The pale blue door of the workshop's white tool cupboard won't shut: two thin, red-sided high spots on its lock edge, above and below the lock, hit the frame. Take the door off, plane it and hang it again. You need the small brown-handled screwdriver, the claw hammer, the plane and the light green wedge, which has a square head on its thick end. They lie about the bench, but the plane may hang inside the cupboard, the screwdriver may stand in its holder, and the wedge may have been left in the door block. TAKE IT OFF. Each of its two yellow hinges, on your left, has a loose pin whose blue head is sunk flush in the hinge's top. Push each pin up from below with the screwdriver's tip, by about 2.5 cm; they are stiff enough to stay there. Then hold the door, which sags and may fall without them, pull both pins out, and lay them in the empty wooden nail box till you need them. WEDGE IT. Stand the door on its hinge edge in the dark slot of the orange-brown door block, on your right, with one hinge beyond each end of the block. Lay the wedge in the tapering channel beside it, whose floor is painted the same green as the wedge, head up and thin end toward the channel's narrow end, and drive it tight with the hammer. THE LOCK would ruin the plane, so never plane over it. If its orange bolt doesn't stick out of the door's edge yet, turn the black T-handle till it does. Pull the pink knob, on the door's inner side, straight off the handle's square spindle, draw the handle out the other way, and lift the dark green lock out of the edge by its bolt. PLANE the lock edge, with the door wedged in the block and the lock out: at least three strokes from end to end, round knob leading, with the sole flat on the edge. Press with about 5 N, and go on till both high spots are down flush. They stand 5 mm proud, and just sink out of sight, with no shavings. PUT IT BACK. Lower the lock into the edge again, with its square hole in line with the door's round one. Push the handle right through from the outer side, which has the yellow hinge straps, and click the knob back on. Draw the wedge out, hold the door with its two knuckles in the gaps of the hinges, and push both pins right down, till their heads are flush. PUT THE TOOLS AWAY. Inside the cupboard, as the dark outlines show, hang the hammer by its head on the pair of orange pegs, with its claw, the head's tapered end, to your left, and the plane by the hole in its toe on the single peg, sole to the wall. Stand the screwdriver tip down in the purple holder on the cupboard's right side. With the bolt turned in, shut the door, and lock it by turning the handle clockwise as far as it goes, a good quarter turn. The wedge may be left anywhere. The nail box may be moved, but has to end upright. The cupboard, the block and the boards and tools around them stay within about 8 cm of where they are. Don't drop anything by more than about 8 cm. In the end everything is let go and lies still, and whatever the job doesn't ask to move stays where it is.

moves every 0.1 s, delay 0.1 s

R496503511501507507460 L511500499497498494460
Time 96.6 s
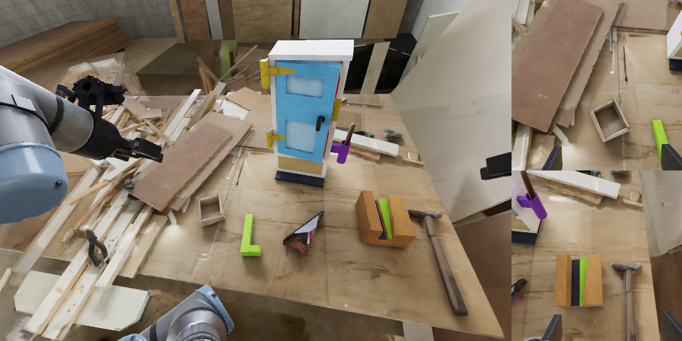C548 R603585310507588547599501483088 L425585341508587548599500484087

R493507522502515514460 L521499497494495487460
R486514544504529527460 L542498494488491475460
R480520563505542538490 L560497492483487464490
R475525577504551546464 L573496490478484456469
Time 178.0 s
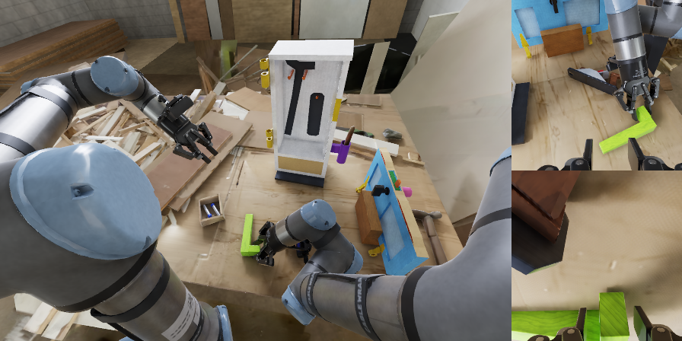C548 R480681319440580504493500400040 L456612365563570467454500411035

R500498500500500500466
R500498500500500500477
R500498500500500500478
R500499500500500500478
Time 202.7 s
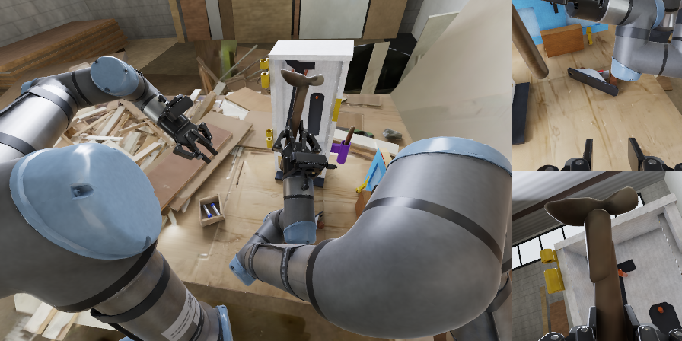C548 R518593380507461592597524503029 L456612365563570467454500411035

R496520557504502496490
R498513540502501498490
R500508526
R501504514
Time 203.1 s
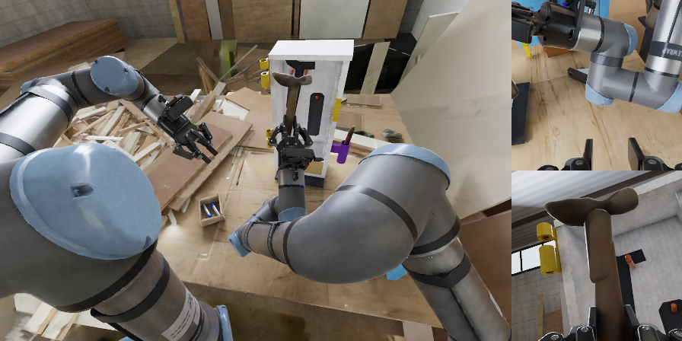C548 R516598393507455589598519502029 L456612365563570467454500411035

R501502507
R501501504
R501501502
hold
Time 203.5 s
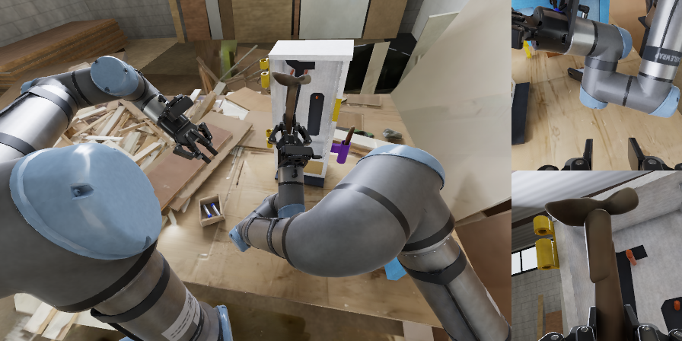C548 R516599396507455589598519502029 L456612365563570467454500411035

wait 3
R502501503
R503503508
R506505518500501500490
R508507527
R509506532
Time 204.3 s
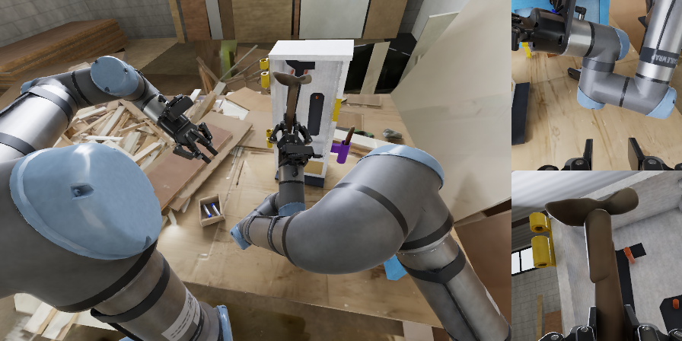C548 R517599398507455589598519502029 L456612365563570467454500411035

R509504535
R509502536
R509501537
R509501536
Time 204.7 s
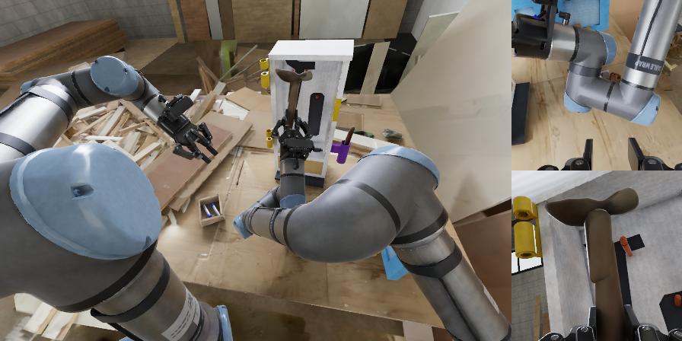C548 R519601406508455589598519501029 L456612365563570467454500411035

R509500534
R509500532
R509500531
R509500530
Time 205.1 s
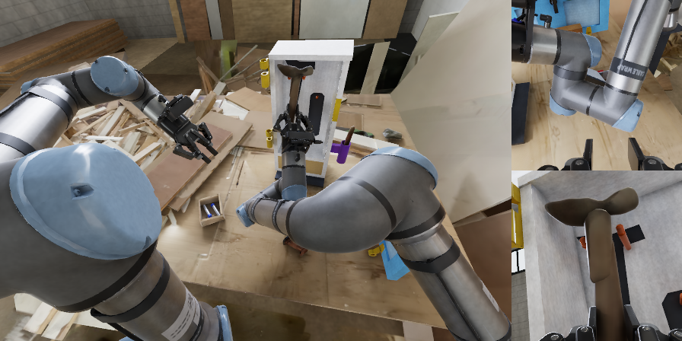C548 R521601414508455589598519501029 L456612365563570467454500411035

R509500529
R508500526
R507500522
R505500515
